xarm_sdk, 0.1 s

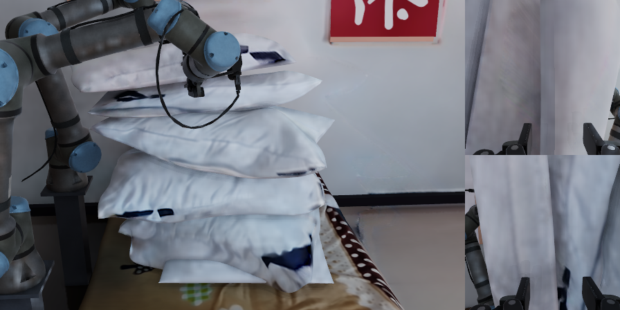R 472 -206 674, -23 90 -36, 12 -34 -93, 53. L 438 174 675, 32 -90 -31, 12 -29 95, 52. Camera 487 -1535 950, 7 93 -35, 100 -8 0
right.set_servo_cartesian([471.9, -206.3, 673.9, -110.9, -2.0, 15.2])
right.set_gripper_position(517)
left.set_servo_cartesian([437.7, 174.0, 674.8, 108.2, 0.8, 19.8])
left.set_gripper_position(508)

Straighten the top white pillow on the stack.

right.set_servo_cartesian([472.3, -204.9, 673.3, -110.8, -1.9, 15.2])
right.set_gripper_position(514)
left.set_servo_cartesian([437.8, 173.6, 675.1, 108.0, 0.9, 19.8])
left.set_gripper_position(510)
